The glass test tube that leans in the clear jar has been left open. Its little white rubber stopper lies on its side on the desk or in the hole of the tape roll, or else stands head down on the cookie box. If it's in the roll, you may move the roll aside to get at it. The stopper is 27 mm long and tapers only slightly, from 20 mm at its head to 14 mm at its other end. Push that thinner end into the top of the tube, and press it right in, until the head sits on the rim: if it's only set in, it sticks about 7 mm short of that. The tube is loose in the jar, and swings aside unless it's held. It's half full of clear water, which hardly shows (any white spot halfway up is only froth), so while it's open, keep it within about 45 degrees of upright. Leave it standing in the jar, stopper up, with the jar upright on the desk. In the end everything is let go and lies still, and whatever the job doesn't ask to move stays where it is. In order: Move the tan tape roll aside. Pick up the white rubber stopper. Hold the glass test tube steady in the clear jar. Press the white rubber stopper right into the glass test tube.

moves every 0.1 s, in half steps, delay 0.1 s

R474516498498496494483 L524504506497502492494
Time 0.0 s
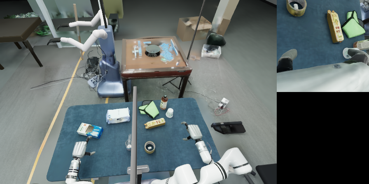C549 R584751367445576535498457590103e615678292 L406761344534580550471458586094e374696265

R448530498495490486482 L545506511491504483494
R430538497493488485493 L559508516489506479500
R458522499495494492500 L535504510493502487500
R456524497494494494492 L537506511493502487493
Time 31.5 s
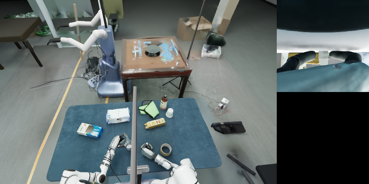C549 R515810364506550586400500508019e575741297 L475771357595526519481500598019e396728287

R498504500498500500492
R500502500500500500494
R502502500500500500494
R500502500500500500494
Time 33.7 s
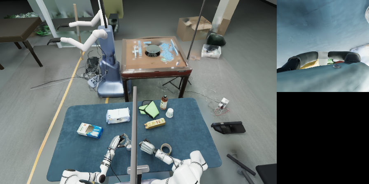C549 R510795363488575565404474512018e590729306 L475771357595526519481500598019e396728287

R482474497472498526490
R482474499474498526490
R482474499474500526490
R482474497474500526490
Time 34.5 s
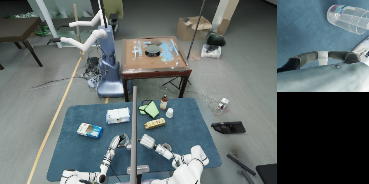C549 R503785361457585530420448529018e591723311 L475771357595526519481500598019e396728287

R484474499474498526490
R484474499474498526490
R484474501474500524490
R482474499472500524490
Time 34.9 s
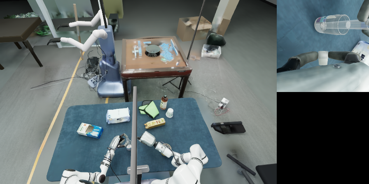C549 R500780361440579513430441541018e590722313 L475771357595526519481500598019e396728287

R482474499472500524490
R484474499474500526490
R482474499472500526490
R480476499472500524490
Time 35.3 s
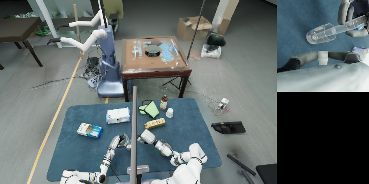C549 R496775360427568498442439554018e589722314 L475771357595526519481500598019e396728287

R480474497472500526490
R480476495472500526490
R480476497474500526490
R480474499472500526490
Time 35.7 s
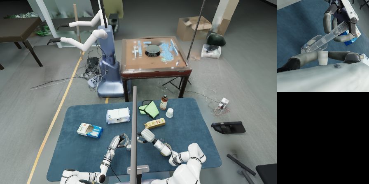C549 R492769360414549484455442568018e587723315 L475771357595526519481500598019e396728287

R480474497472500526490
R482476497472500526490
R480478495472498526490
R480476497472498526490
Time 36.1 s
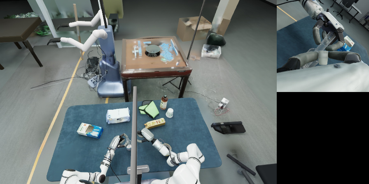C549 R489765359407530477464449578018e586724315 L475771357595526519481500598019e396728287

R480476497472500524490
R480476497472500524490
R478476495470500526490
R480476495472500526490
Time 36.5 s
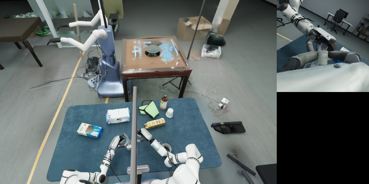C549 R486760359404507473473460587018e584726315 L475771357595526519481500598019e396728287

R480476495472498528490
R480476497470500526490
R480478497472500524490
R480474495470498528490
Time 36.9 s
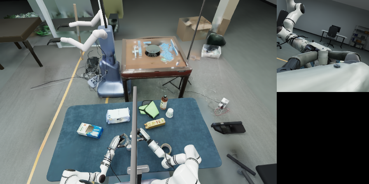C549 R482754358405483474479474594018e582728314 L475771357595526519481500598019e396728287

R480480495470500526490
R476482494470500526490
R478494495479498521490
R484504495487500513490
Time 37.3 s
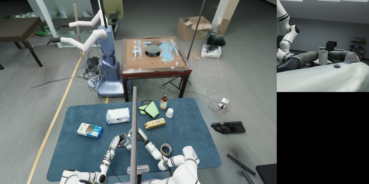C549 R479750358410461480482490598018e579730313 L475771357595526519481500598019e396728287

R486508495489500509490
R486508497489500509490
R486510499489500509490
R488506497491500507490
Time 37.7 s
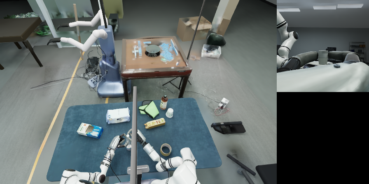C549 R476752357413453484483497598018e576733311 L475771357595526519481500598019e396728287

R492502497e487500507
Re493496510
hold
hold
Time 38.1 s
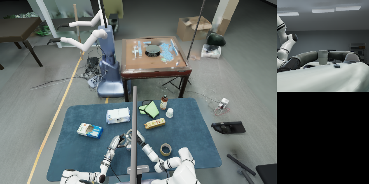C549 R475752357414451485483499599018e574734312 L475771357595526519481500598019e396728287

hold
R498504496502498500490
R495508492
R495510492
R496510494
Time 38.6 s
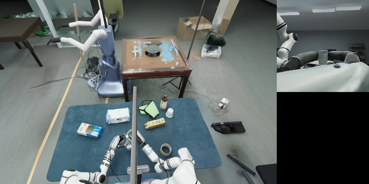C549 R475753356414451484483499598018e573734312 L475771357595526519481500598019e396728287

R498510500
R498510498
R498508498
R498508498
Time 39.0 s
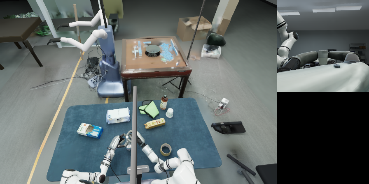C549 R475755356415451484482499598018e572735311 L475771357595526519481501598019e396728287

R498510498e484502505
R500512500e482502505
R500508500
hold
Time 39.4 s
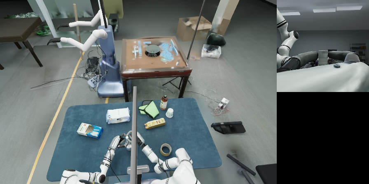C549 R474757356415451484482498598018e570735312 L476771357595526518481501598019e396728287

hold
hold
R500506500
R500510500
R500512500
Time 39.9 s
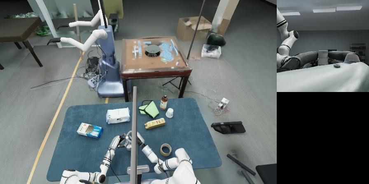C549 R474758356415450484482499598018e569736311 L476771357595526518481501598019e396728287

R500514500
R500516500
R500516500
R500514500
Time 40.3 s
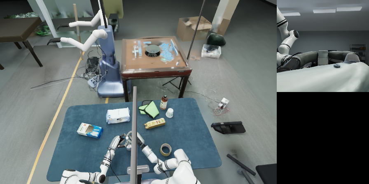C549 R474759356415449484482498598018e568737311 L476772357595526518481501598019e396728287

R500512500
R500512500500500498521
R500512500500500498521
R500512500500500496514
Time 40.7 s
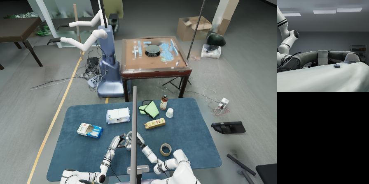C549 R475760356415450484482497598023e567737310 L475771357595526519480500598019e396728287

R498500498500500500505 L504508494
L504508494
L502506496
L502504498
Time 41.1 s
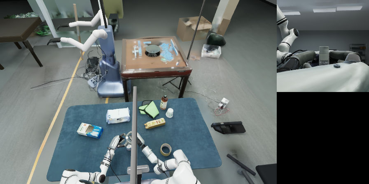C549 R474761356415450484482498598029e567737310 L475771357595525519480500598019e396728287

hold
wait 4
R514496505500500500508
R530492508500500500508
R539490511500500498510
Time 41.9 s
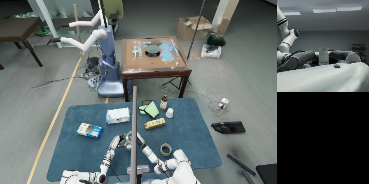C549 R476760356415450484482498598032e568737310 L475771357595525519481500598019e396728287

R538488509500500500509
R542488503500500500506 L490502499501500488490
R546490497 L482502499502500476490
R550490497 L480504499504500476490
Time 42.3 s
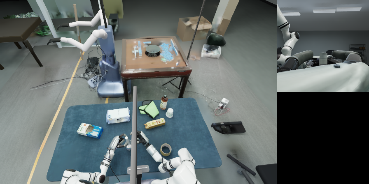C549 R484758358415450484483498598038e575734311 L474772357596519518481502598019e397729286

R550490497 L484502499503500478490
R550490495 L488502497503500486490
R550490495 L492502497503500492490
R530494496 L496502498500500496529
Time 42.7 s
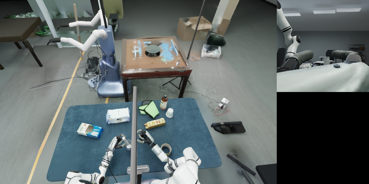C549 R496756357415450484483498598038e582730311 L471772357598505519481503598019e401733285

R510498499 L500500500500500498529
L500500500500500500519
L500500500500500500506
hold
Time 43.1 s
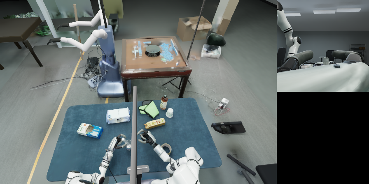C549 R497755357415450484483498598038e584729311 L471773357598504519481504598038e402733285

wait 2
L478504497500500500506
L457510491500500500506
L441510490500498502508
L449506490500500502507
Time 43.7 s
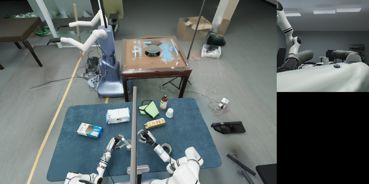C549 R497755357415450484483498598038e584729311 L466774356598504519481504598041e400732284

L460502493502500500505
L468498496
L474494494
L474492496
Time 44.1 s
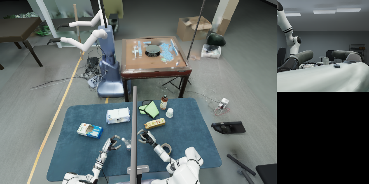C549 R497755357415450484483498598038e584729311 L458774354598504519481503598043e398731283

L480492497
L484494497
L484494497
L484494497
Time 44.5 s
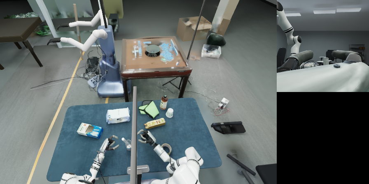C549 R497755357415450484483498598038e584729311 L455773354598504519481503598044e396729282

L484494497
L490496497
L494498500
hold
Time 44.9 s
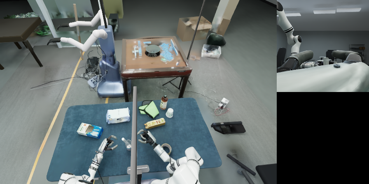C549 R497755357415450484483498598038e584729311 L452772354598504519481503598044e394728282

hold
hold
hold
hold
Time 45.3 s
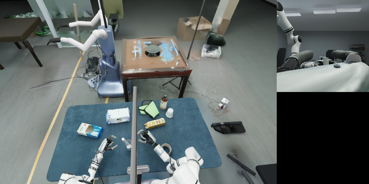C549 R497755357415450484483498598038e584729311 L452772354598504519481503598044e394728282

hold
hold
hold
hold
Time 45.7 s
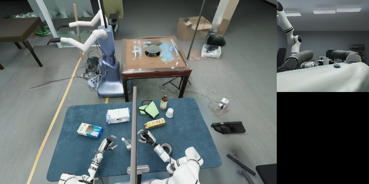C549 R497755357415450484483498598038e584729311 L452772354598504519481503598044e394728282

hold
hold
hold
hold
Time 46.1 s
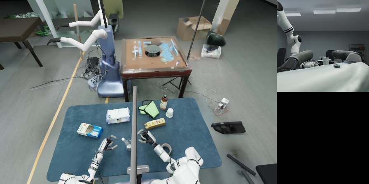C549 R497755357415450484483498598038e584729311 L452772354598504519481503598044e394728282

done
